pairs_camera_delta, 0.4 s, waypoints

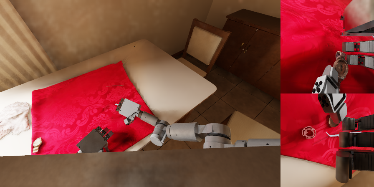R -85 122 815, 4 32 95, 55 78 -29, 0, tips -61 -85 118, -59 -91 114, -31 -92 93, -6 -90 64. L -215 280 698, -12 54 83, 22 -80 56, 30, tips -56 89 122, -63 132 123, -33 140 122, -11 105 32. Base. Camera 740, -2 -62 -78

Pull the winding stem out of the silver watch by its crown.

R: position x=+1 y=+1 z=+2 rotation rx=+0.6 ry=-0.4 rz=+0.1 thumb thumb_x=+0 thumb_y=+0 thumb_z=+0 index index_x=+0 index_y=+0 index_z=+0 middle middle_x=+0 middle_y=+0 middle_z=-1 | L: position x=+2 y=+2 z=-1 rotation rx=-0.5 ry=-0.1 rz=-0.6 grip=-1 thumb thumb_x=+0 thumb_y=+0 thumb_z=+0 index index_x=+0 index_y=-1 index_z=+0 middle middle_x=+0 middle_y=-1 middle_z=+0 ring ring_x=+0 ring_y=+0 ring_z=+0 | base forward=+0 left=+0 turn_left=+0.0
